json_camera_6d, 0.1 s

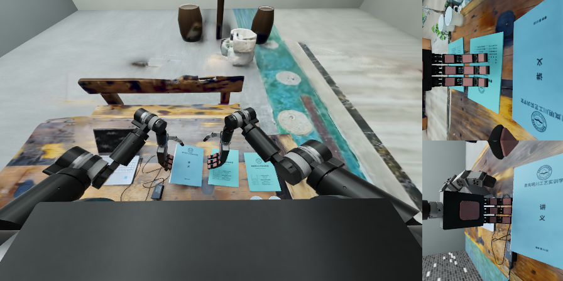R -40 35 863, -39 -33 86, -36 91 19, 117, tips -37 85 166, 68 207 223, 65 234 199, 63 254 167. L -194 64 908, 24 -33 91, -13 -94 -31, 117, tips -32 -92 165, 57 -216 209, 52 -241 183, 50 -260 152. Base. Camera 963, 0 -55 -84
{"right": {"position": [-0.040, 0.035, 0.863], "rotation": [0.850, 0.236, 0.471, -0.359, 0.914, 0.190], "gripper": 0.117, "thumb": [-0.037, 0.085, 0.166], "index": [0.068, 0.207, 0.223], "middle": [0.065, 0.234, 0.199], "ring": [0.063, 0.254, 0.167]}, "left": {"position": [-0.194, 0.064, 0.908], "rotation": [-0.963, 0.041, 0.268, -0.126, -0.943, -0.307], "gripper": 0.117, "thumb": [-0.032, -0.092, 0.165], "index": [0.057, -0.216, 0.209], "middle": [0.052, -0.241, 0.183], "ring": [0.050, -0.260, 0.152]}, "base": [0.000, 0.000, 0.000]}

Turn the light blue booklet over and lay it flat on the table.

{"right": {"position": [-0.040, 0.035, 0.863], "rotation": [0.850, 0.237, 0.472, -0.359, 0.914, 0.189], "gripper": 0.117, "thumb": [-0.037, 0.085, 0.166], "index": [0.068, 0.207, 0.223], "middle": [0.065, 0.234, 0.199], "ring": [0.063, 0.254, 0.167]}, "left": {"position": [-0.192, 0.070, 0.917], "rotation": [-0.970, 0.026, 0.242, -0.103, -0.945, -0.309], "gripper": 0.117, "thumb": [-0.032, -0.092, 0.164], "index": [0.057, -0.215, 0.209], "middle": [0.052, -0.241, 0.183], "ring": [0.050, -0.260, 0.152]}, "base": [0.000, 0.000, 0.000]}
